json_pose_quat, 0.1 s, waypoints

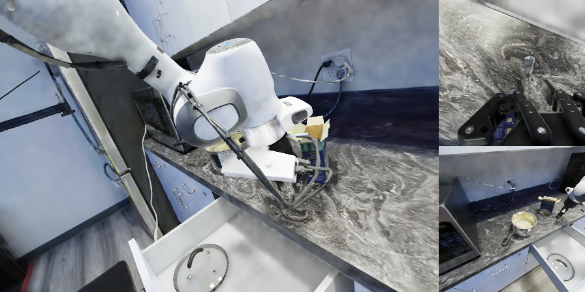R 585 -78 43, 25 8 -96, -32 95 0, 35. Camera 270 -377 356, 46 81 -36, 77 -57 -30
{"arm": {"position": [0.585, -0.078, 0.043], "rotation": [0.133, -0.159, 0.978, 0.020], "gripper": 0.035}}

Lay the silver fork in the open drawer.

{"arm": {"position": [0.588, -0.078, 0.045], "rotation": [0.137, -0.166, 0.976, 0.024]}}
